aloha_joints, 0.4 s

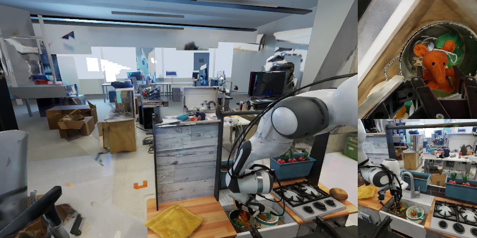R joints 14 66 -8 -100 26 163 34, 585 34 -8, -1 1 -100, 75 66 0, 44. Camera -41 463 711, 95 -13 -28, -14 -99 0
[0.243, 1.150, -0.148, -1.737, 0.450, 2.847, 0.590, 0.49]

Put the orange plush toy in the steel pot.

[0.250, 1.208, -0.151, -1.681, 0.444, 2.852, 0.590, 0.04]
